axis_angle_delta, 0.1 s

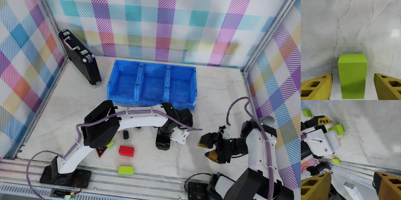R 141 -249 128, 10 67 -73, -39 -65 -65, 57. L 203 -91 28, 1 0 -100, -100 9 -1, 56. Camera -128 -44 833, 57 4 -82, 10 -99 2

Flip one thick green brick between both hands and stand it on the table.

right gripper: 5.6
left position: 0.1 0.3 -0.1; rotation: 0.05 0.90 0.43 0.7; gripper: 5.5
